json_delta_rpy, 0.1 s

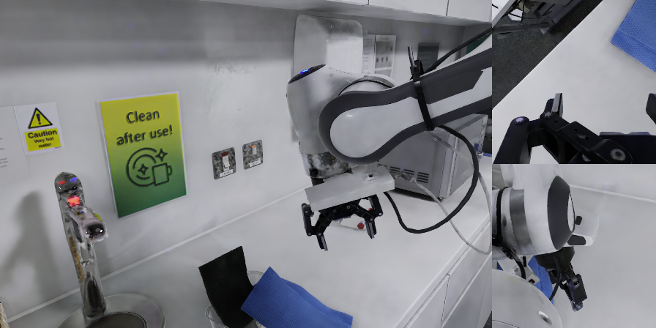R 457 126 160, -14 -24 -96, 60 75 -28, 88. Camera 120 637 516, 75 -58 -30, -62 -78 -4

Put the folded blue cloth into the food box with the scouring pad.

{"arm": {"position": {"x": 11.1, "y": 23.7, "z": -0.9}, "rotation": {"roll": -0.6, "pitch": 1.2, "yaw": -4.1}}}
